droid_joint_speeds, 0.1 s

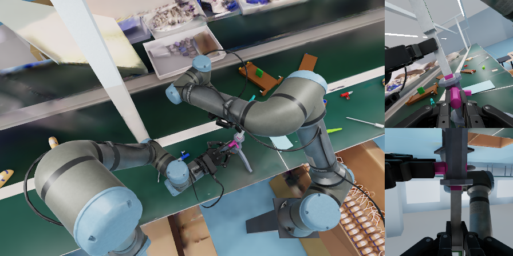R joints -42 -132 -69 -159 103 -1, 314 -145 243, -82 -58 -1, 58 -82 0, 17. L joints -130 -102 -138 -120 -76 202, 284 -115 148, 57 -82 1, -76 -53 -38, 18. Camera -80 39 1008, 46 1 -89, -1 -100 -2

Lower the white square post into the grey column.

[0.00, 0.00, 0.00, 0.00, 0.00, 0.00, 1.00, -0.01, 0.00, -0.01, 0.01, -0.01, 0.73, 1.00]
